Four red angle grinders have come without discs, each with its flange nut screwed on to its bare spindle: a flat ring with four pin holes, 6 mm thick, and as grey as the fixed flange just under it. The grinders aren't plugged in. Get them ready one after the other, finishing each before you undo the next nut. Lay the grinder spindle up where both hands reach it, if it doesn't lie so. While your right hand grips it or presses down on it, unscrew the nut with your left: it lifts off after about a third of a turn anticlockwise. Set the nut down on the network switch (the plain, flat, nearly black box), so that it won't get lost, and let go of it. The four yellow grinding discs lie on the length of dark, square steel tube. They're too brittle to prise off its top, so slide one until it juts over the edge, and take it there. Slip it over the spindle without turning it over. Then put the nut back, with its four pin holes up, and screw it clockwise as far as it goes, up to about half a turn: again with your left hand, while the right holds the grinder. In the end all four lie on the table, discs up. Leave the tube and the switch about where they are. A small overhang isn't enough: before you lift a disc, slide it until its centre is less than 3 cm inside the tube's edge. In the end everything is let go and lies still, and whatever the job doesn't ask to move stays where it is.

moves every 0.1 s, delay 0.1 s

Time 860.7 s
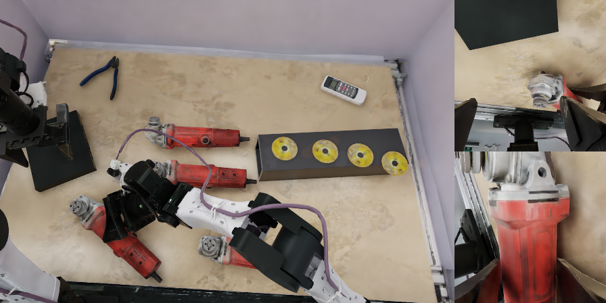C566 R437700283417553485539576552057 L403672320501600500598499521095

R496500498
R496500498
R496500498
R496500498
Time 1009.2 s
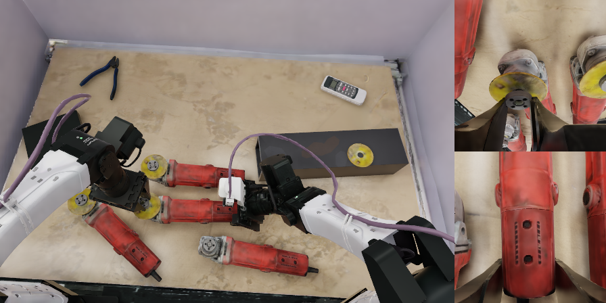C566 R508701297421561502502500600050 L456685298500600498528502596027

L502497500
L502496500
L502496500
L502496500
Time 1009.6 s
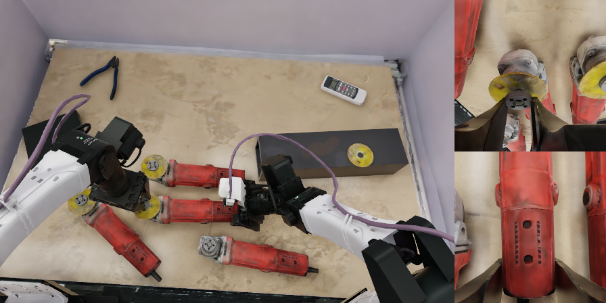C566 R508701297421561502502500600050 L457685298500600498527502596027

L502497500
L501497500
hold
hold
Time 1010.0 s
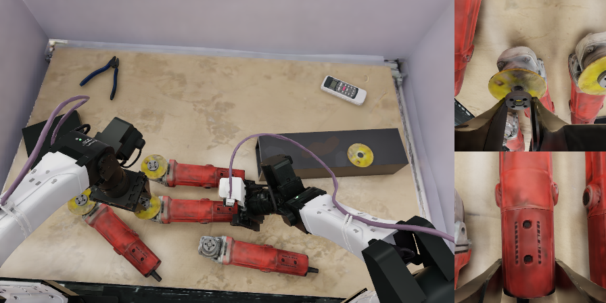C566 R508701297421561502502500600050 L457684298500600500527500596027

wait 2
L501501499
L502501498
L502501498500501500490
L502501498
L502501499500501500490
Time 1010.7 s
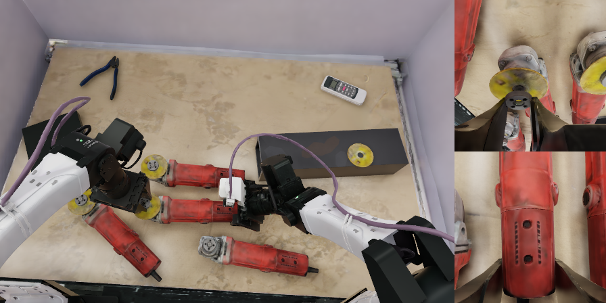C566 R508701297421561502502500600050 L457684297500600499527501596027

L501502500
L501502500499501501490
L500503500
L500504500
L500505500498500501490
L500507500497500502490
L500508500496500502490
L500508500496500502490
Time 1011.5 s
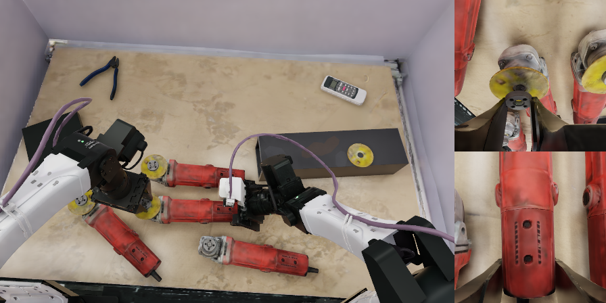C566 R508701297421561502502500600050 L458685297500600499528501596027

L500507500497500502490
L500505501
L500504501
L500504501
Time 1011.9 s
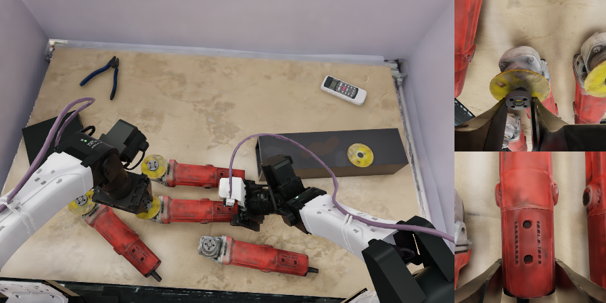C566 R508701297421561502502500600050 L458686297499600498528503596027

L500503502
hold
hold
L500498501
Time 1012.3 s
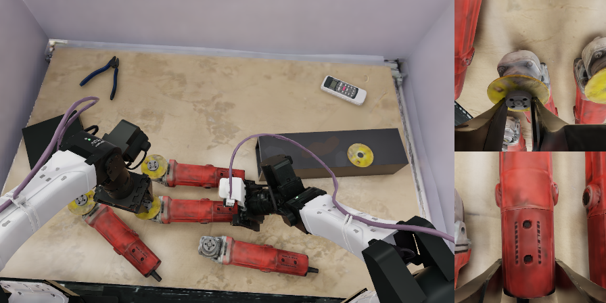C566 R508701297421561502502499600050 L458687297498600496527504596027

L500498501
L500498501
L500498501
L500498501
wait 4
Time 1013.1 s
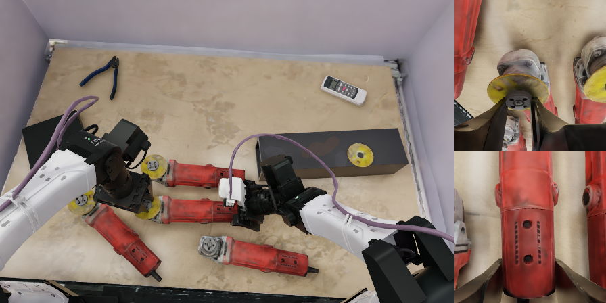C566 R508701297421561502502499600050 L458687297498600496527504596027

L500502501503500498490
L501505502505500497490
L500508501505515498490
L499509499503529498490
L499509499502548498490
L499509499501561499490
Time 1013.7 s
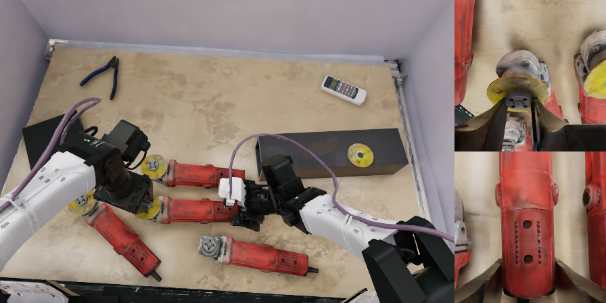C566 R508701297421561502502499600050 L458687297499600500544501590027

L499509499500570500490
L499509499500575500490
L499509498500577500490
L498508498500579500490
